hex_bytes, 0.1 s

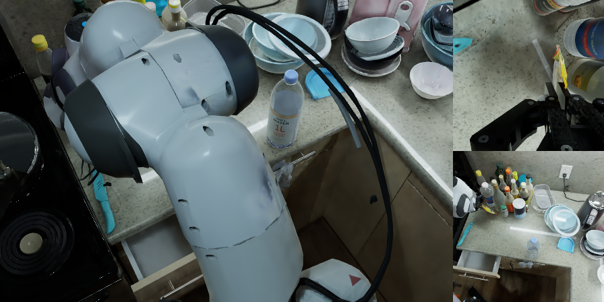R -289 885 722, -11 96 26, -5 -26 96, 9. Camera 1030, 0 83 55, 100 0 0

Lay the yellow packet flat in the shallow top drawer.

7F87FC801800800800E82
